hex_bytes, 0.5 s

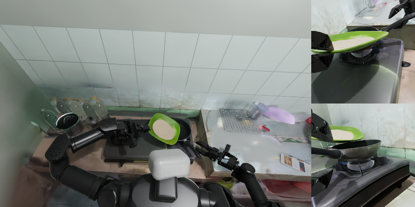R 339 1042 466, -74 30 61, 14 95 -29, 59. L -22 944 541, 69 65 32, -66 75 -11, 4. Camera 1310, 2 76 64, 100 -3 0

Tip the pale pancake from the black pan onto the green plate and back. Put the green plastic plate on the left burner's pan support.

8D67FF6C38008008005A980972A8D676D7EB822FFF
